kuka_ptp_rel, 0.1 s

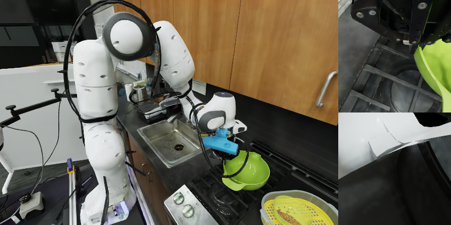R joints -1 7 -12 -144 -5 158 -34, 481 -111 338, 9 -6 -99, 43 -90 10, 4. Camera -5 -503 912, 41 79 -46, 88 -48 -4

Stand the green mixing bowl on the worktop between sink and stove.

PTP_REL {A1 0.19, A2 -0.06, A3 -0.18, A4 0.00, A5 0.03, A6 -0.05, A7 -0.02}
GRIP(0.0)
